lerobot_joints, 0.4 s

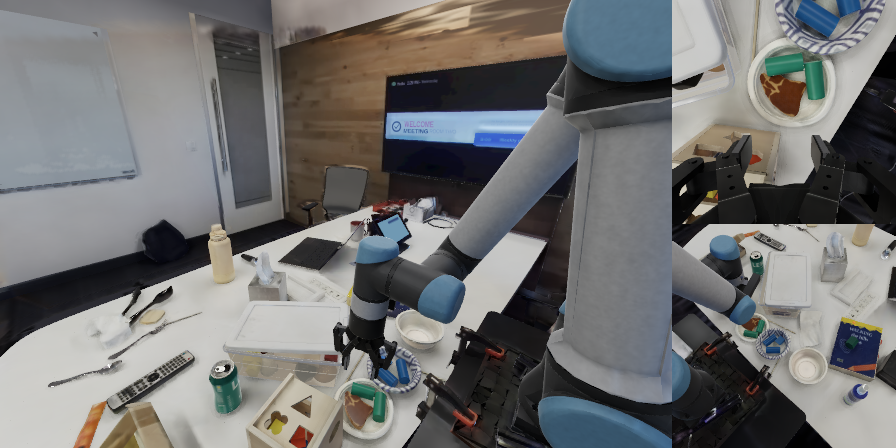R joints -180 -80 145 -158 -86 71, 349 150 176, 4 7 -100, -95 -32 -6, 53. Camera 100 526 684, 61 -71 -36, -75 -66 1
{"j1.pos": -180.3, "j2.pos": -79.5, "j3.pos": 145.1, "j4.pos": -157.6, "j5.pos": -85.9, "j6.pos": 71.0, "grip.pos": 63}

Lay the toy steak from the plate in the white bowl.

{"j1.pos": -180.2, "j2.pos": -60.6, "j3.pos": 145.4, "j4.pos": -176.9, "j5.pos": -85.9, "j6.pos": 71.1, "grip.pos": 63}
